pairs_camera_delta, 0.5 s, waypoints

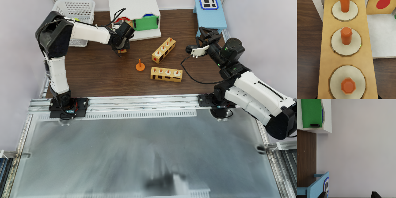R 244 -307 686, -44 -82 35, 0 -39 -92, 50. L -170 -342 902, -11 -33 94, 99 -14 7, 52. Camera 746, 0 -39 -92

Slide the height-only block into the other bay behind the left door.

R: position x=+0 y=+0 z=+0 rotation rx=-0.1 ry=+0.0 rz=+0.0 | L: position x=-5 y=-14 z=+18 rotation rx=+0.1 ry=-0.2 rz=-0.2 grip=-41
